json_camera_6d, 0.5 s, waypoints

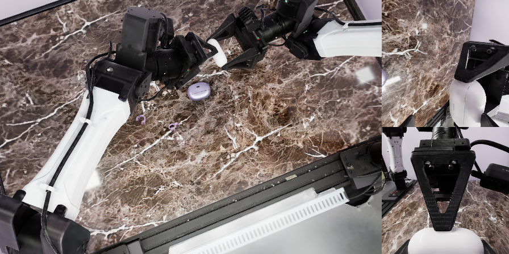R 62 -166 624, -89 44 -5, -44 -87 21, 69. L 28 -147 618, 74 -23 63, 51 -43 -75, 67. Camera 766, 0 -18 -98
{"right": {"position": [0.062, -0.166, 0.624], "rotation": [-0.053, -0.213, -0.976, -0.443, -0.871, 0.214], "gripper": 0.069}, "left": {"position": [0.028, -0.147, 0.618], "rotation": [-0.442, -0.874, 0.205, 0.508, -0.431, -0.745], "gripper": 0.067}}

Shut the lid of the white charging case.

{"right": {"position": [0.064, -0.166, 0.618], "rotation": [-0.032, -0.200, -0.979, -0.441, -0.877, 0.193], "gripper": 0.064}, "left": {"position": [0.037, -0.153, 0.610], "rotation": [-0.595, -0.789, 0.152, 0.221, -0.343, -0.913], "gripper": 0.066}}
